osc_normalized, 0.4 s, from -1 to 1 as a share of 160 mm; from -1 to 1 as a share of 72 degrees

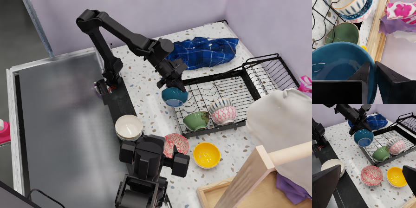R 35 -253 357, 50 70 -51, 82 -57 1, 83. L 235 10 207, 42 -76 -50, 25 -43 87, 6. Camera -89 -564 1065, 19 53 -83, 94 -34 0

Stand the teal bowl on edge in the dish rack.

[0.000, 0.000, 0.000, 0.000, 0.000, 0.000, -0.93, 0.275, 0.039, 0.028, -0.138, 0.201, 0.177, 1.00]
